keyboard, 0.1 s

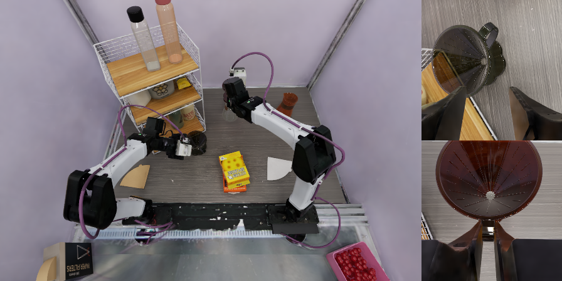R 89 641 583, 1 48 88, 100 -2 0, 13. L -133 741 386, 74 64 19, -14 42 -90, 50. Camera 855, -2 87 49, 100 3 0

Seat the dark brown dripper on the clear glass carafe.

R> x13
